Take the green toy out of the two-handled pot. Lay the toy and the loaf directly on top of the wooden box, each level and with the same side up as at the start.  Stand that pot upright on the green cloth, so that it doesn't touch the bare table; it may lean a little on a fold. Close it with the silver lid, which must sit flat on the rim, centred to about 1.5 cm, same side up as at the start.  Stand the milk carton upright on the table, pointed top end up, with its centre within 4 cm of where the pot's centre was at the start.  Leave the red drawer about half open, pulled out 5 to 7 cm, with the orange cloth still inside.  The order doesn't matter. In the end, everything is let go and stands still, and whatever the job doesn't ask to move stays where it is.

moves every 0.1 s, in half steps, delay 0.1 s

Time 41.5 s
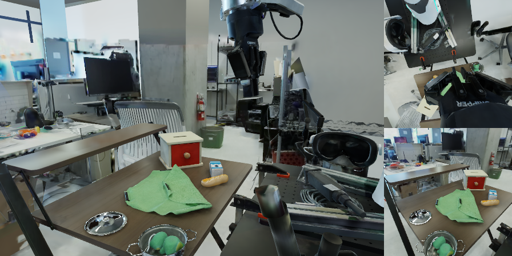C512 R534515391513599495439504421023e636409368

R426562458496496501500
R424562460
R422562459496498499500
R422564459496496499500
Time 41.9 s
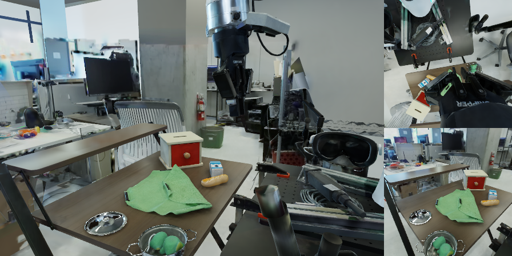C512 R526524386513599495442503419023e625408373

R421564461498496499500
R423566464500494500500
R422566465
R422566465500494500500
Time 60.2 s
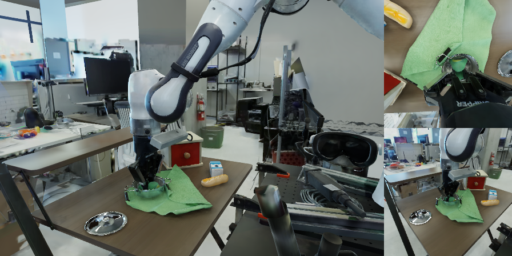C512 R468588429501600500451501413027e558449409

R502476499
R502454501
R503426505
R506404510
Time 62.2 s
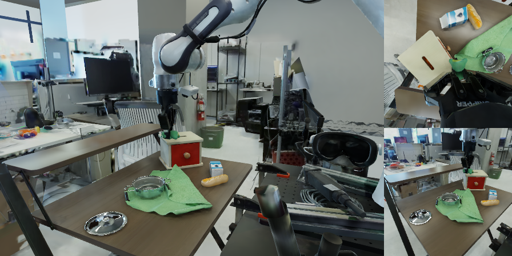C512 R480558474502600502479502402027e573439421

R507464576495462503490
R507468578497462503490
R504472580497462503490
R504474582497462503490
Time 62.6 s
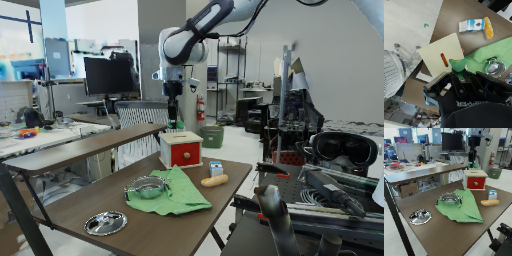C512 R484551486502600501499501400027e576440425

R503482585497462503490
R501490585497464503490
R496498565499474504490
R491518549499476504490
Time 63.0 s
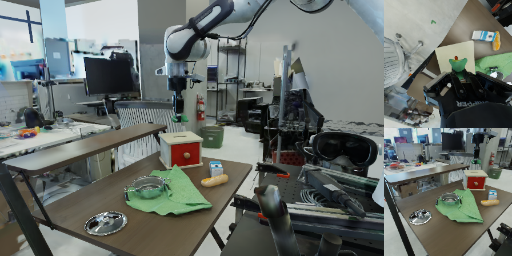C512 R488547500502600500520500402027e577444430

R489530534499478504490
R487536528499480502490
R488532524499482502490
R487520517501488502490
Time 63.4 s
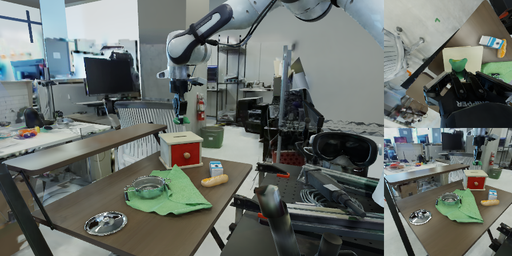C512 R489550505502600500529499404027e577448433

R487516511501492504490
R486514507501496504490
R484514504
R484518504501496504490
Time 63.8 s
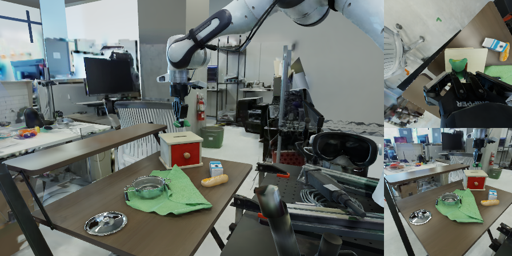C512 R489554507502600499534499406027e576451435

R484520506501496504490
R484520506503496505490
R484514506503498505490
R482506508502498507490
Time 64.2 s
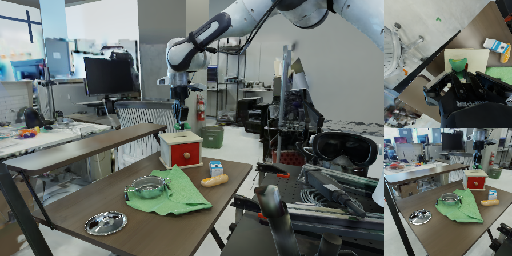C512 R489557507503600499535498406027e575452435

R480502507502498507490
R480500507502500507490
R482500506502500507490
R482500506502500507490
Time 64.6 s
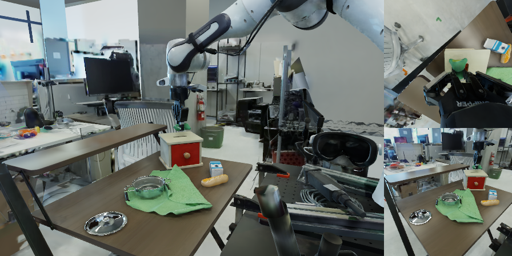C512 R489558507503600499536498407027e575453436

R484500506503500505490
R491502504
R495502503
hold
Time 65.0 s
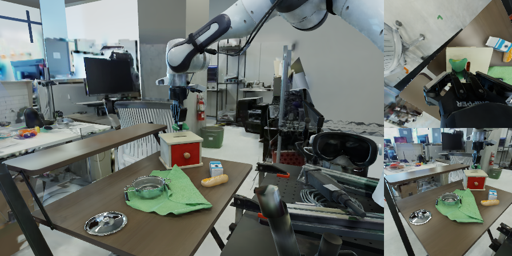C512 R487557507501600500536499407027e575453436

hold
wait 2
R500506500
R498514501
R498520501
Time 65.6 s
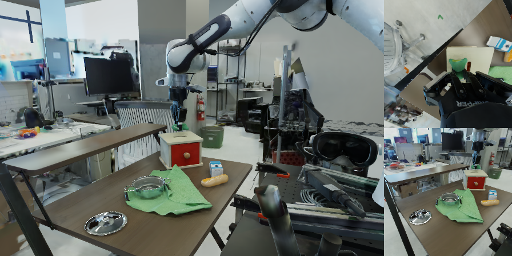C512 R487558508500600500536500407027e575454436

R498520501
R498516501500502500527
R498508501500502500527
R499502502500502500527
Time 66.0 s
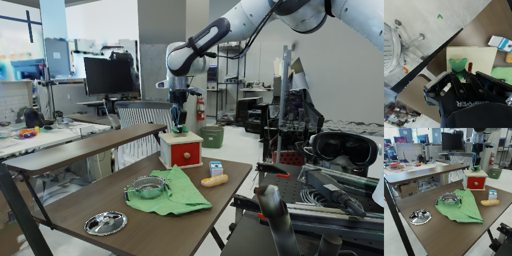C512 R487561508500600500536499407030e575455437

R500498500502502501520
R500498500500502500511
hold
hold
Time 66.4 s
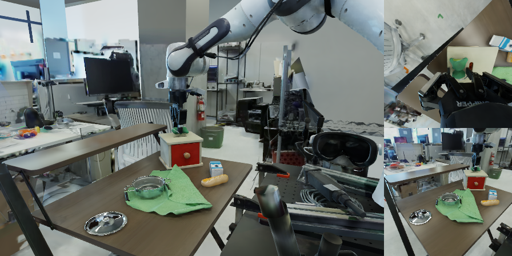C512 R486561508500600500536500407054e575456437

hold
hold
hold
hold
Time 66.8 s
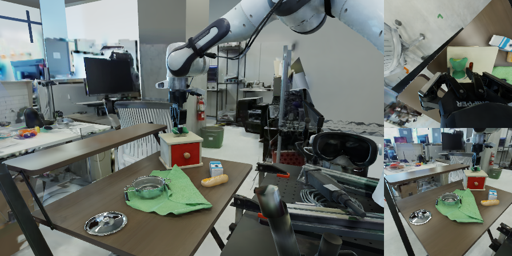C512 R486561508500600500536500407054e575455437

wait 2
R502480499
R502460499
R509438488498490499500
R519422476496480501500
R539432454493466502500
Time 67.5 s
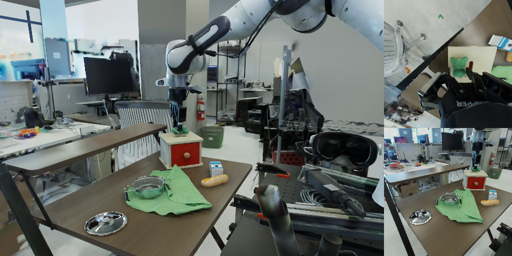C512 R486557509500600501536501407054e576454436

R558450434491456504500
R574474420489450503500
R581488411488448505500
R581498409488448507508
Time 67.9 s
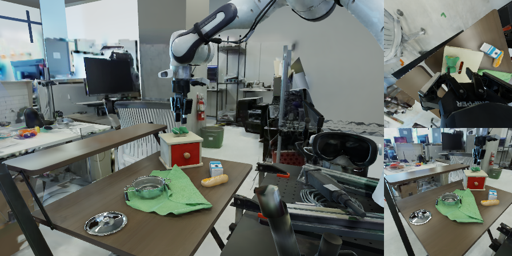C512 R491550503499600497553498415054e581445435

R581500409490448508508
R581500409490448508506
R581498411492446508500
R579498411491446510500
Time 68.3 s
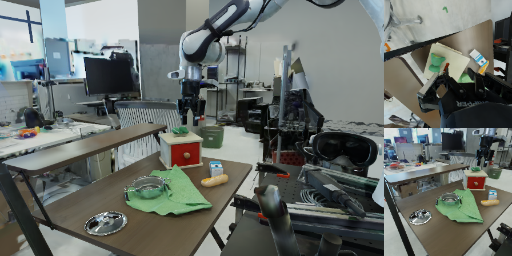C512 R500552493498600491572495431062e589437432

R578500413491448510500
R578506415491448510500
R577510419491448510500
R572520421493448511500
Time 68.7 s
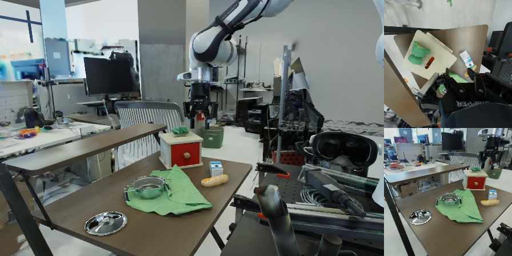C512 R510553482498599485587494451062e595430429

R569528425493448511500
R563540432493448511500
R555548440493450511500
R540536457494464509500
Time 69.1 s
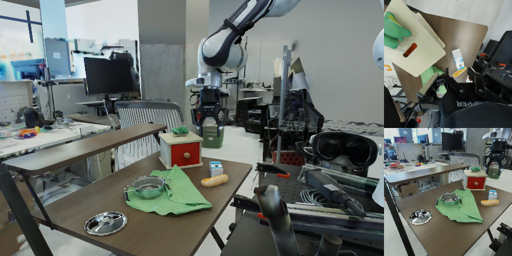C512 R518559472500598480596495474062e599427428

R528536470496468509500
R518536480496470509500
R510538486496470509500
R507540489496474507500
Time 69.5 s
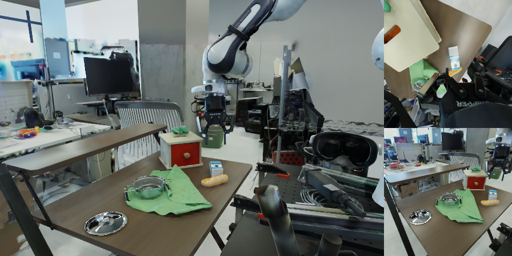C512 R523564468501597477599496489062e600428429

R504532493498480508500
R503528497498484506500
R502524501500488506500
R501522502500490506500
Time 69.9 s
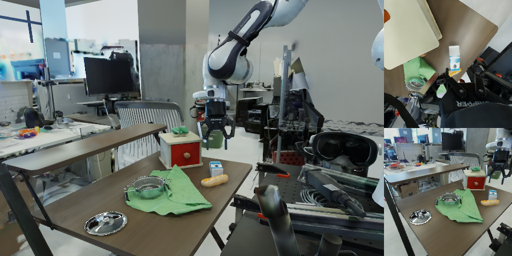C512 R523569466501597476600498496062e600430431

R501524504501490504500
R503526503501490504500
R503526505501490504500
R501520504501492504500
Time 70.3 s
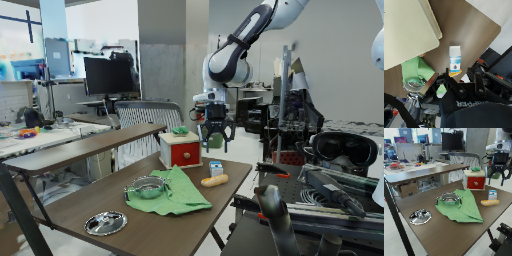C512 R523571466501597476600498498062e599431432

R502514507501494504500
R502510507501494504500
R502506509501494504500
R502506509501494504500
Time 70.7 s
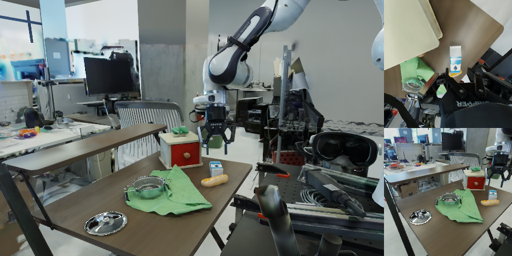C512 R523572465501597475600498499062e599432433

R502506509501494504500
R502506507
R501504502
hold
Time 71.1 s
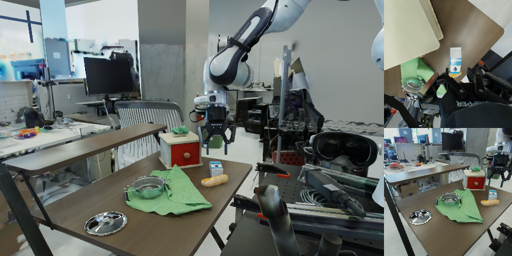C512 R523573466500597476600500501062e600432433

hold
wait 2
R497514503
R494528507
R494546507
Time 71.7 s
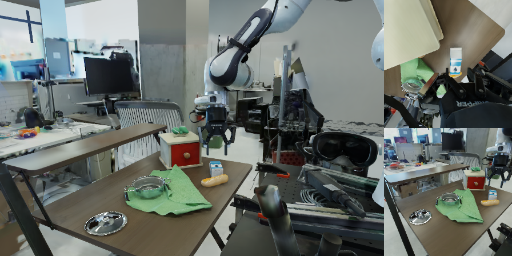C512 R523574467500597476600501502062e599433434

R494558507
R492560506
R491556504
R490544506
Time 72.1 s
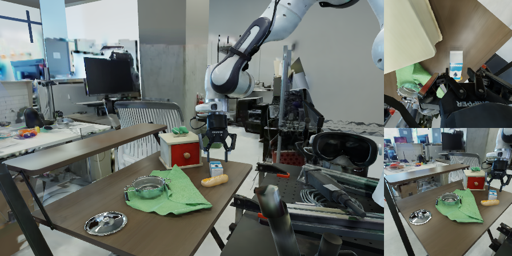C512 R524581467499597475600501502062e598437437

R490534506
R490520506
R492512506
R492504506
